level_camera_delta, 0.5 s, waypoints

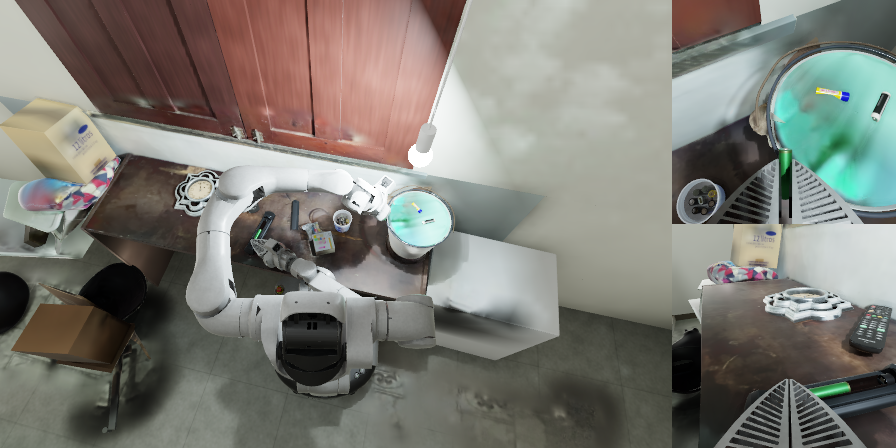R -334 1365 666, -75 37 56, 60 0 80, 0. L 189 1119 677, 35 86 37, 74 -1 -67, 9. Camera 1403, 1 87 49, 100 -1 0

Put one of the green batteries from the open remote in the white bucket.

R500500500 L605528447507508495491
